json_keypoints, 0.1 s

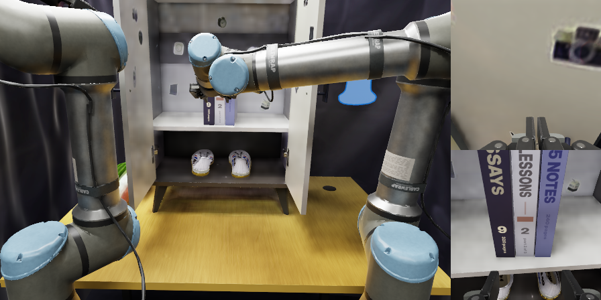R 480 15 450, 88 -9 -46, -10 -100 1, 63. L 398 316 668, 20 -84 -50, -97 -23 0, 6. Camera -560 -1 585, 96 -1 -28, -1 -100 1
{"right": {"points": [374.1, 26.6, 505.6, 484.1, 56.5, 449.7, 476.0, -25.6, 450.8]}, "left": {"points": [373.8, 416.9, 727.4, 384.8, 312.6, 667.6, 410.5, 318.7, 667.6]}}

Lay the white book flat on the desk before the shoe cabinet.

{"right": {"points": [417.3, 24.9, 492.3, 531.5, 54.9, 445.8, 523.5, -26.9, 446.1]}, "left": {"points": [374.0, 416.7, 727.2, 384.9, 312.5, 667.4, 410.5, 318.5, 667.4]}}
